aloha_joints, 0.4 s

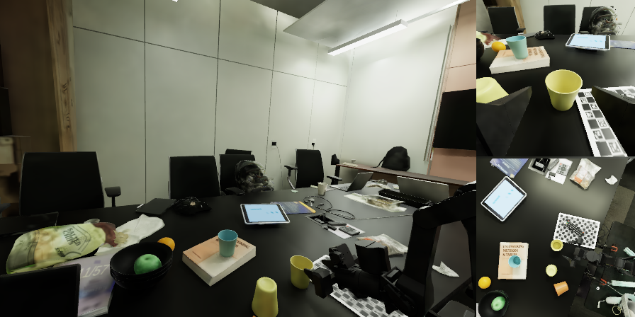R joints 6 101 12 71 1 0, 358 38 108, 94 9 -32, 10 -99 1, 86. Camera -30 534 518, 89 -44 -13, -44 -90 6
[0.111, 1.764, 0.201, 1.235, 0.012, -0.002, 1.00]

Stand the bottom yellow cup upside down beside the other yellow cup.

[0.089, 1.868, 0.184, 1.395, 0.008, -0.002, 1.00]
